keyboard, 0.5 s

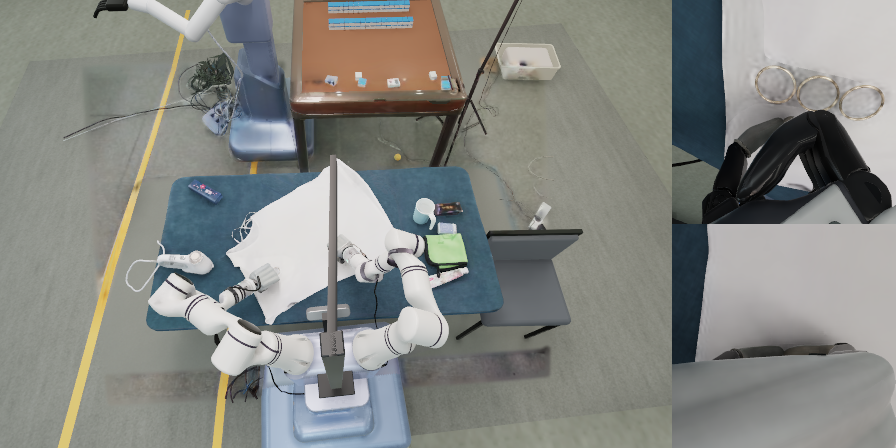R -1 1373 564, -17 95 -27, -58 12 81, 0, tips -12 101 106, -30 106 136, -28 70 86, -43 79 73, -62 80 69. L -282 1371 446, 6 97 -24, 71 13 69, 0, tips 13 99 105, 41 101 134, 33 78 77, 44 84 63, 57 82 49. Camera 1375, -1 88 47, 100 1 0

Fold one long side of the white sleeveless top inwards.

R> a8 f1 s25 q1 L> a22 r1 w25 i1 q5 j1
